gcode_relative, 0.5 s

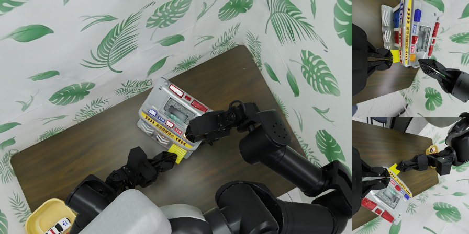R 233 -225 187, 14 56 -82, 97 -24 0, 0. L 196 -153 107, -3 -81 -58, -92 -21 34, 0. Camera 178 -153 1283, 11 -6 -99, -48 -87 0

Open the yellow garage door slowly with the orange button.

T1 G91 G1 X-0.2 Y0.5 Z0.1
T2 G91 G1 X1.2 Y-3.0 Z11.6
